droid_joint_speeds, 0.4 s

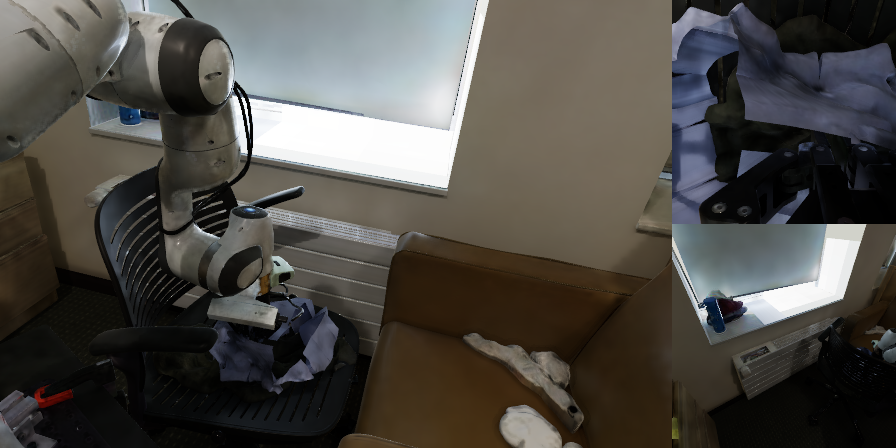R joints 18 65 0 -107 6 175 -18, 525 162 -237, 3 1 -100, -50 87 -1, 12. Camera 14 -416 502, 71 52 -48, 63 -77 8

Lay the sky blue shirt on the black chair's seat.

[0.01, 0.00, 0.00, 0.00, 0.02, 0.00, -0.01, 1.00]
